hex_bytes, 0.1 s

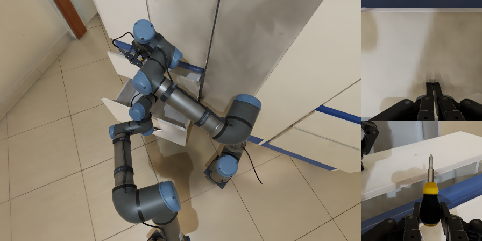R -180 691 675, -18 86 48, -79 -41 45, 28. L -107 880 632, 34 41 85, 93 0 -37, 4. Camera 1301, 0 91 41, 100 0 0

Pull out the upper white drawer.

800800800800800800FF87D87FD7A8800800800FFF
